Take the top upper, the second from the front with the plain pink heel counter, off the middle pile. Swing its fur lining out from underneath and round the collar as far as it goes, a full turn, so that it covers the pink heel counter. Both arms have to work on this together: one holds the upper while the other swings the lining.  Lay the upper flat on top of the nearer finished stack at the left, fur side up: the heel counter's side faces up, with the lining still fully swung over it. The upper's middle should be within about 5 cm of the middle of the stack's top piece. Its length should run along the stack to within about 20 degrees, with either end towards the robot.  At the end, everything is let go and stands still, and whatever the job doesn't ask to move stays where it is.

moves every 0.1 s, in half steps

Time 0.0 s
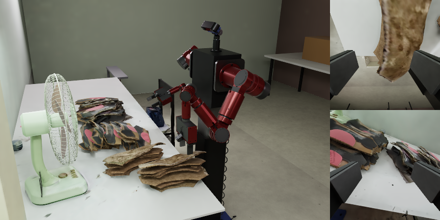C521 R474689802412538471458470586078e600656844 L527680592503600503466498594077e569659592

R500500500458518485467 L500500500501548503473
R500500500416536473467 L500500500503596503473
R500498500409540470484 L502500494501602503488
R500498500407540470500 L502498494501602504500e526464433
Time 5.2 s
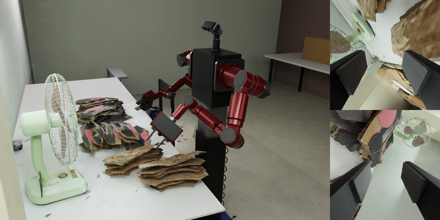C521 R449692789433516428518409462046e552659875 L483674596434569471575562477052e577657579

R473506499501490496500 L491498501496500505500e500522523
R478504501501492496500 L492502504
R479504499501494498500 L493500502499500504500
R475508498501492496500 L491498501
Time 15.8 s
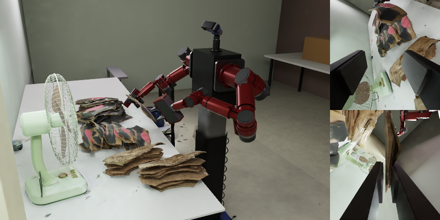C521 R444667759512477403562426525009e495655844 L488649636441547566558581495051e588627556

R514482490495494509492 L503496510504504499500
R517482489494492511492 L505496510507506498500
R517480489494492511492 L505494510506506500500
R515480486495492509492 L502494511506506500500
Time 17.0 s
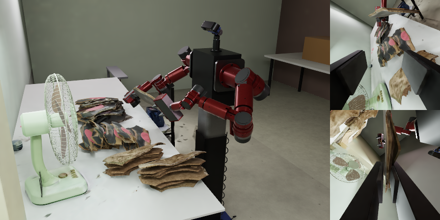C521 R455655752535470411570445545009e490653836 L491646643451538578560580499051e585630558

R519484488495490509492 L505496510506506500500
R518484485495490509492 L505496510506504500500
R515486486495492509492 L503496510504504499500
R517486487494494511492 L502496511505506498500
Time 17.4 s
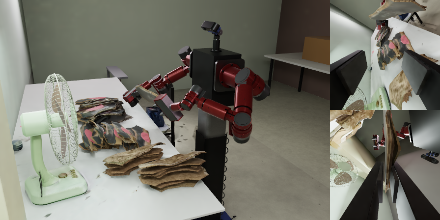C521 R459652749543470415570452552009e488652832 L492645646454535581561580500051e584631559

R519484488494492511492 L502494511506506500500
R519482488495490509492 L504496512506504500500
R520484486494492511492 L504498512507504498500
R517486487494494511492 L502498511506506500500
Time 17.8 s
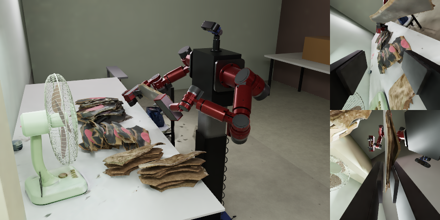C521 R463649747550470419570459558009e487651830 L492645648457531585561579501051e583633560

R517486489495492509492 L502496511504506499500e493496502
R519486488495490509492 L504496512505504498500e494494500
R520486486495492509492 L503496510504504499500
R517488487495494509492 L503498510506506500500
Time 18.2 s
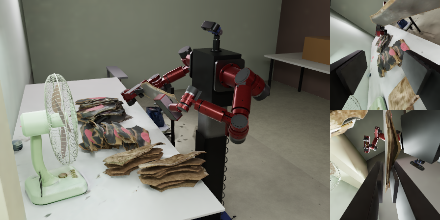C521 R467646744557470423569467564009e486650826 L493644650461528588562579502051e582634561

R516488491495494509492 L503498510506504500500
R511490493495494507492 L501498509
R503496497481506523492 L502498511504506499500
R501500496469516540492 L505496515507508498500
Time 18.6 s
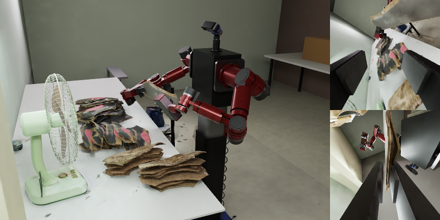C521 R469645743560471426574485566009e485649824 L494643652464525590562578503051e580636563

R500500500468514537492 L503494516509506499500
R500500500472512531492 L504496514506506500500
R501500498477512530492 L504498512506504500500e494504506
R502500501477512528492 L502498511507504498500
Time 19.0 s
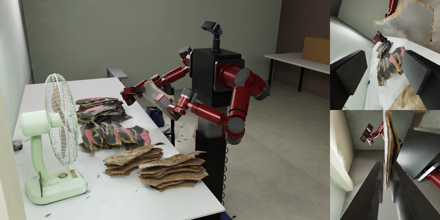C521 R469645743560471426580518558009e485650824 L495643655468520593563578505051e579638565

R500500500478510526492 L503500510504506499500
R499500502481508523492 L503498510504504499500
R500498500483508519492 L501498509504502499500
R500500500483508519492 L502498507504504499500
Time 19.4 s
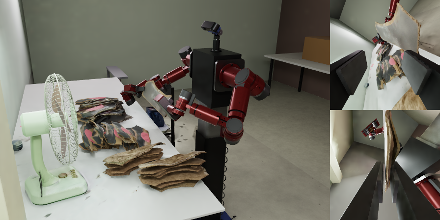C521 R469644743560471426578540548009e486650823 L495642657471518594564577505051e578640566

R501500498488506515492 L502498507
R500500500490506511492 L500498506
R499500502489506513492 L502500505502502501500
R500500500489504513492 L502500505504504499500
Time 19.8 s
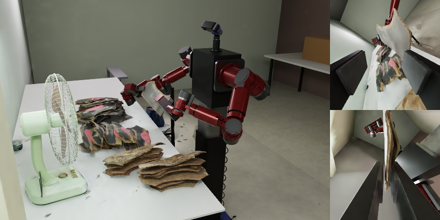C521 R469645743560471426575552541009e486651824 L496642658473516595564577505051e577641567

R500500500489504513492e505506491 L500500506
R501500498492506512492 L500500506
R500498500490506511492 L502500505502502501500
R499500502490504511492 L502500505504504499500
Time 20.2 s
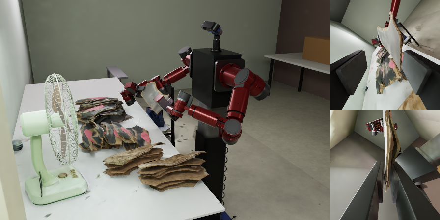C521 R469645743560471426571562533009e486651823 L496642659474514596564577506051e576642569

R500500500490504511492 L501498504
R501500498490504511492 L501498504
R500500500490504511492 L502500505503502499500
R500500500489506513492 L502500507
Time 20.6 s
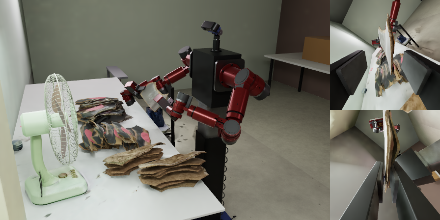C521 R469645743560470426566570526009e486651822 L496642660476513596565576506051e576643569

R500500500491506514492 L500498506502502501500
R500500500495502507492
hold
hold
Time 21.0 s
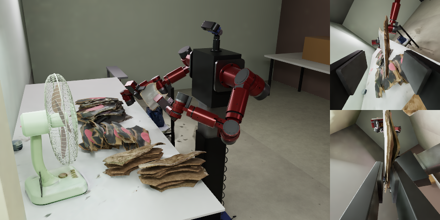C521 R469645743560471426563574522009e486651822 L496642661476512596565576506051e575643570

hold
hold
L494508506502502501484
L487514514502502501484
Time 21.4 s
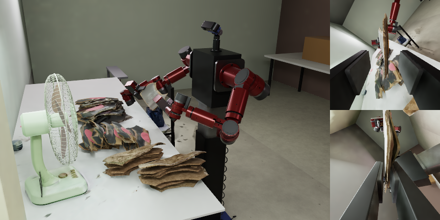C521 R469645743560471426563574522009e486651822 L495643661477511597564576506039e574644571

L483512517502502501495
L483514517
L483514517502502501500
L490508511
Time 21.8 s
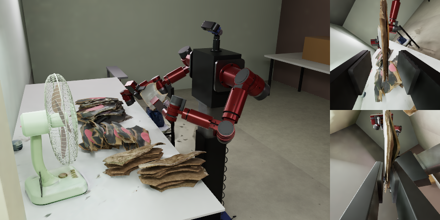C521 R469645743560471426563574522009e486651822 L492646665478510597564576506037e570646576

L495502515502502501493
L494502523502500501493
L495502526
L497502520
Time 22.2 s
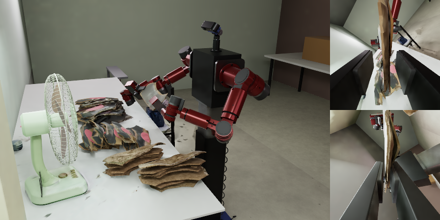C521 R469645743560471426563574522009e486651822 L491647669478509597564577507032e569647578

L498502518500502500489
L498502518500500500489
L497500514
L500500506501502498478
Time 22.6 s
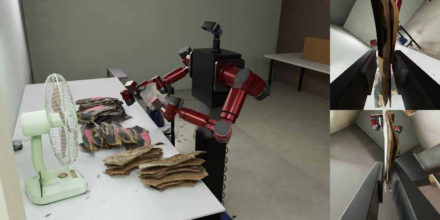C521 R469645743560471426563574522009e486651822 L490647672479509597564576507016e567647579

L499500502501502498478
L500500500500500500491
L500500500499500502491
L500500500499500502491
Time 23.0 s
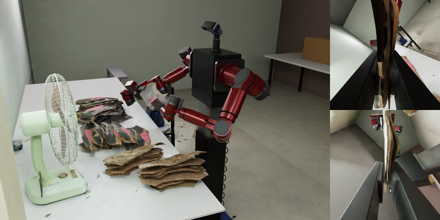C521 R469645743560471426563574522009e486651822 L490647672479509597565576507010e567647579

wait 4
R500500500500500500515
R500500500500500500515
R500500500497500501506
hold
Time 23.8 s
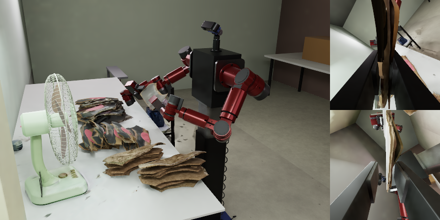C521 R469645743560470426563574522024e487651823 L490647672479509597564577506010e567647579

hold
hold
R502496505508510503500
R503492510513516505500
R503492520511514504500
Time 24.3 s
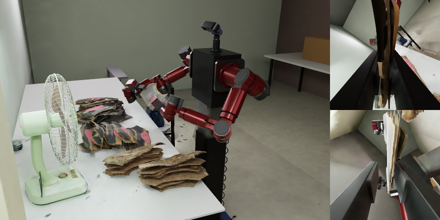C521 R470643743555477420563574522024e488651834 L490647672479509597564577506010e567647579

R503494516511512504500
R504494512509512503500
R503494510509512503500
R503496510509510503500
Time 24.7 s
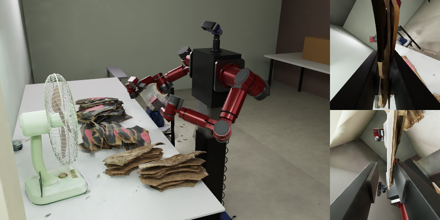C521 R471642745548485414563574522024e491650845 L490647672479509597564577506010e567647579

R503496510508508503500
R501496509506508502500e516502527
R502498507506508502500e515502524
R502498505506508502500
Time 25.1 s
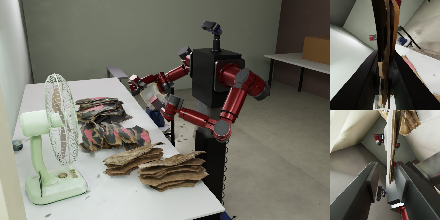C521 R471641746542490410563574522024e494650851 L490647672479509597564577506010e567647579

R502496505506506502500
R502498507506506502500
R501498504
R501498504502504501500
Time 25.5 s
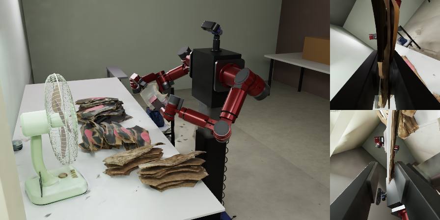C521 R471641747539494408563575522024e496649855 L490647672479509597564577506010e567647579

R501498503504506501500
R502498505506504500500
R501498504504504499500
R501498504504506501500
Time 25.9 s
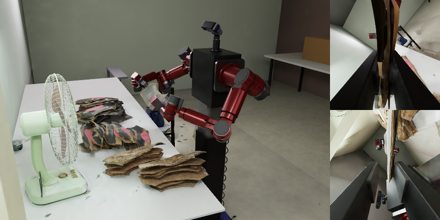C521 R471640747535498406563574522024e497647859 L490647672479509597564577507010e567647579

R502500505504504501500
R501498504504504501500
R501498504506506502500
R501498504504504501500
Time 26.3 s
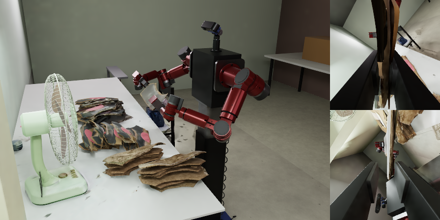C521 R472640748531501405563574522024e498646862 L490647672479509597564577507010e567647579

hold
hold
hold
hold
R500502500500500500489
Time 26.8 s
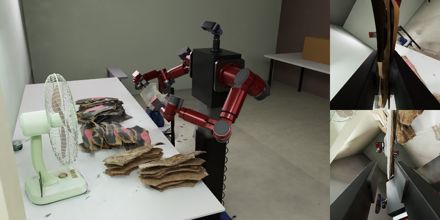C521 R472640748531502405563574522020e499646862 L490647672479509597564577507010e567647579

R500502500500500500489
R498500499500500500484
R500500500500500500486
hold
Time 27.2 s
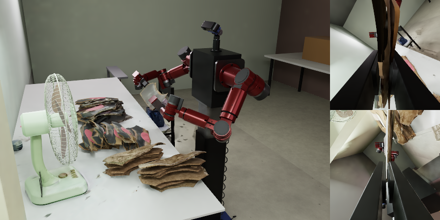C521 R472640748531502405563575522003e499646862 L490647672479509597564576507010e567647579

hold
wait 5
L500500500498500499540
L500500500498500499540
L504504501503498491540
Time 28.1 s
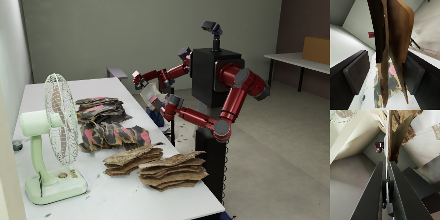C521 R472640748531502405564574522003e499646862 L490647672479510597565576507051e567647579

L508508503506498483522
L511510500505500479506
L511510498505502479500
L511508487505500485500
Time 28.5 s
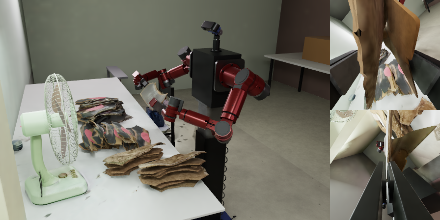C521 R472640748531502405563574522003e499646862 L492649672480508598575566510065e568648578

L510504476504500489500
L510504476501500490500
L507502475501498492495
L507502473503500492495
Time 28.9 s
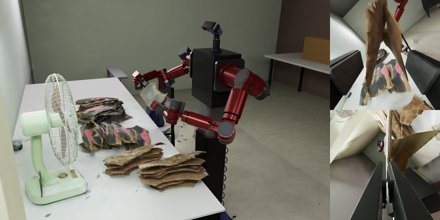C521 R472640748531502405563574522003e499646862 L495649667481507598579561511062e571648576

L507500473502500494500e512506496
L505500479499500496500
L512504485503500484469
L515508486509500475469
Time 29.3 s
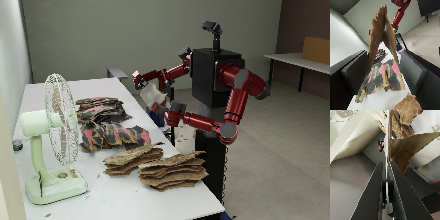C521 R472640748531502405563574522003e499646862 L497650663482506598584553512040e574648574

L519512494509500469481
L520514503510500465492
L518512508508500471500
L515508512507500475500
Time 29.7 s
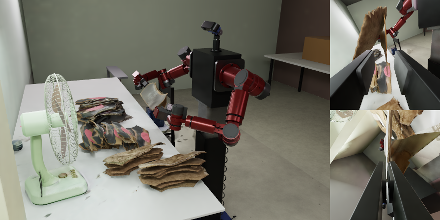C521 R472640748531502405563574522003e499646862 L501652663483503598593532515028e576649573

L509504518505500485500e504512508
L500502519e497514514
L498500518
L497500516
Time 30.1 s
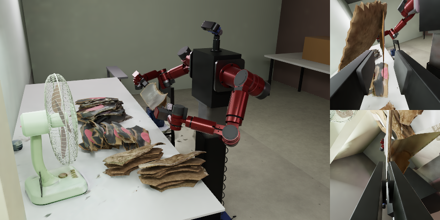C521 R472640748531502405563574522003e499646862 L501652667483502598595528516027e576651575

L498500516
L499500515
L498500512
L498500512
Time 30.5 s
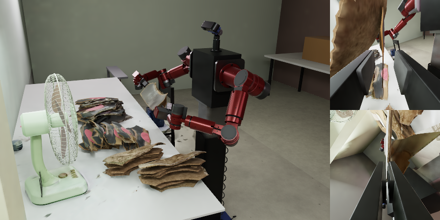C521 R472640748531502405563574522003e499646862 L501652670483502598595528516027e575651576

L499500510
L499500508
L499500508
L499500508498500499493
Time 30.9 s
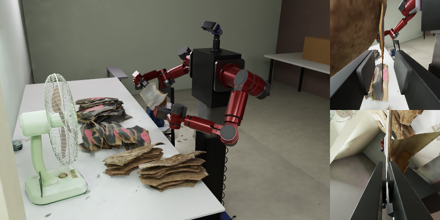C521 R472640748531502405563574522003e499646862 L500653672483502598595528516025e574652577

L498498506498500499493
L498498506
L500500506
L500500506
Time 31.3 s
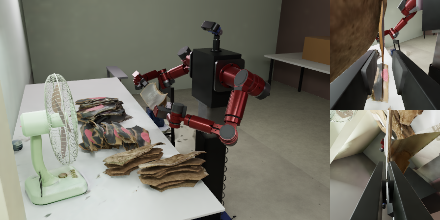C521 R472640748531502405563574522003e499646862 L500652673483503598595529516022e574651577

L498500506
L499500504
L501500504
L500500506
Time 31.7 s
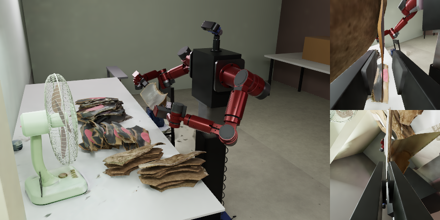C521 R472640748531502405563574522003e499646862 L500653674483503598595529516022e573651577

L498500506
L499500504
L501500504
L500500506
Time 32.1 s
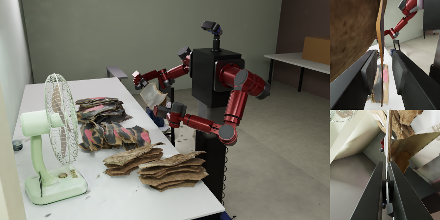C521 R472640748531502405563574522003e499646862 L500653675483503598595529516022e573652578

L498500506
L499500502501502498479
L500500500501500498479
L500498500500500500495
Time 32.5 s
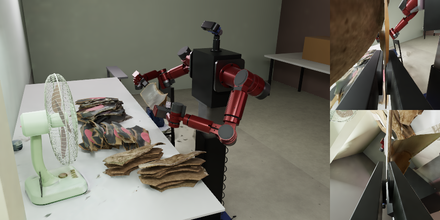C521 R472640748531502405563574522003e499646862 L499653675483502598595528516003e573652578

L502500501
hold
hold
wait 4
R498500499500500500514
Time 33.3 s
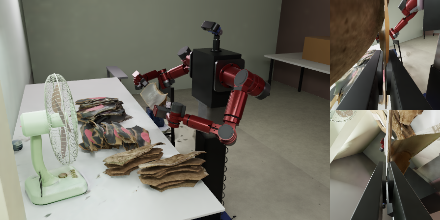C521 R472640748531502405563574522006e499646862 L500653675483502599595528515003e572652578

R498500499500500500509
hold
hold
hold
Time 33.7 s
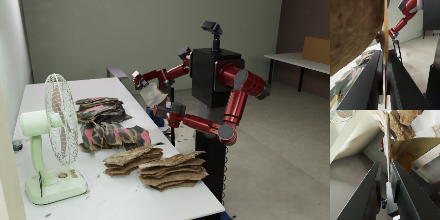C521 R471640748531502405563574522011e499646862 L500653675483502599595528515003e572652578

hold
hold
R498506489
R497510480
R497508480
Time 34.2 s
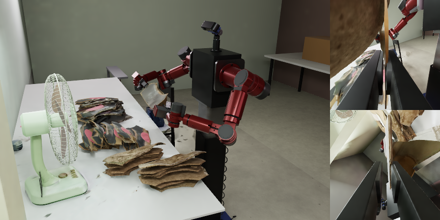C521 R471641746531502405563574522011e498647860 L500653675483502599595528515003e572652578

R497510480
R496512475
R497510478
R494496487495500515494 L504502501503500491498
